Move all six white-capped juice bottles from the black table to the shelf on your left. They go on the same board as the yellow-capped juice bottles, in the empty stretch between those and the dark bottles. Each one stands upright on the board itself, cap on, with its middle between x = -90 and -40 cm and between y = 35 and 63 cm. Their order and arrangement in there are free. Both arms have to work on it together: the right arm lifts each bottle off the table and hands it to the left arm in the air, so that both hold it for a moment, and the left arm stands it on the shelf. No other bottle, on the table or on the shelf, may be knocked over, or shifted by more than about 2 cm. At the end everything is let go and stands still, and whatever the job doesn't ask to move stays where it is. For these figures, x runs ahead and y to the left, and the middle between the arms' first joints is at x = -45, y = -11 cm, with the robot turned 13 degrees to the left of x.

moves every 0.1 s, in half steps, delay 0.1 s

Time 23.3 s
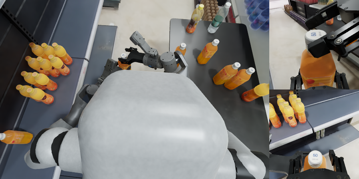C568 R487660365421542545550500587060e585659274 L493685367557524579581501441060e412657245

R530488483
R555478480502504500500 L478500488500492500490
R574476477500508500500 L454504475500484500490
R592484487500516498500 L423516455498474502490
R602490499502522498500 L401522443498466502490
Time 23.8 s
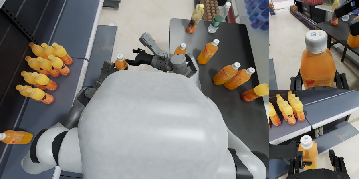C568 R499656361423542549554500584060e591660268 L486684364550523584586501448060e411655239

R606502510500528500500 L391526432498462502490
R608510520498532500500 L387526428498460500490
R606514522498532500500 L386526425496458499490
R606512522500532500500 L384526427496458501490
R606512520500534500500 L384524427498458502490
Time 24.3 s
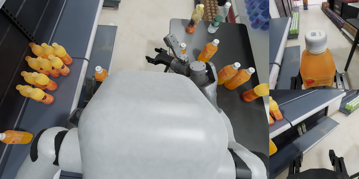C568 R526657366439542567574500567060e597661254 L456689348517523596599500483060e412644216

R606512520500534500500 L384524427498458500490
R606512522500532500500 L385524427496458499490
R606512522500532500500 L383524429496456501490
R606510522500532500500 L382526427498456502490e554482451
R606512522500532502500 L382526427498456502490e556488460
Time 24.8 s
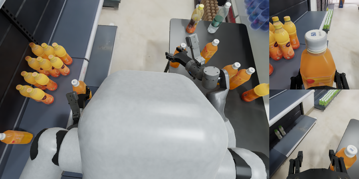C568 R554659372462542582591500543060e595663245 L425692331479523595598500522060e421636200

R594510520500530502500 L380526426496454501490
R580510517500526500500 L382524427498452500490
R559506513500518500500 L382524427498452500490
R543506508500514500500 L384524427498452500490
R522502504500508500500 L383522431498454502490
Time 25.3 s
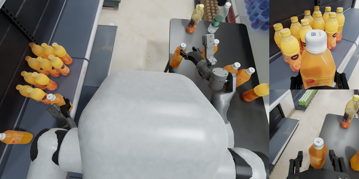C568 R574662377480542589598500522060e592665243 L394697313441523577580500561060e433636194

R506502501 L383522431498454500490
L381520439500458500490
L380520447500462500490
L379518463500468500490
L380518479500474500490
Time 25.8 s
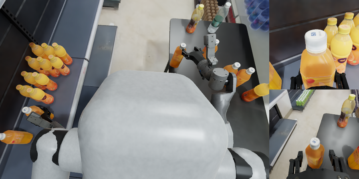C568 R576662377482542589598500520060e591665243 L364702297417524550551499586060e436642198

L385516496500484500490
L389518507502490500490
L420526505502494502490
L451536501
L480536498
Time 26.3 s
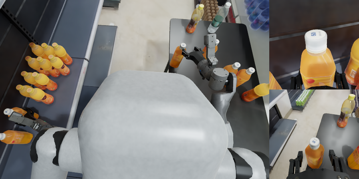C568 R576662377482542589598500519060e592665243 L339707297411522540541497591060e429649207

L493526497
Re510496500 L498514500
Re510496500 L498506498
hold
L498502498
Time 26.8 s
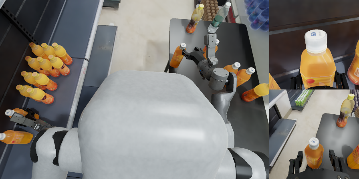C568 R576662377483542589598500519060e592665243 L338711297411523540540497591060e429651210

L498502498
L498502498
L498502498
L498502498
hold
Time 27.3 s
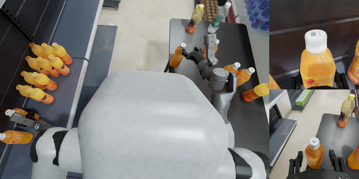C568 R576662377482542589598500519060e593664243 L338711297411523540541497591060e428651210

hold
hold
R495516517 L500502500500498498514
R489534537 L500502500500498498512
R486544552 L500500500500500500510
R485544558 L500504498
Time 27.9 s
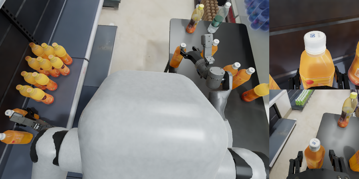C568 R575667382483542589598500519060e592665246 L337711297411523540540497592070e429651209

R488534553 L523498488
R489524545 L547492478
R495510526500500500460 L573484469
R497500507500500500460 L589480462
R500496502500500500460 L575484467
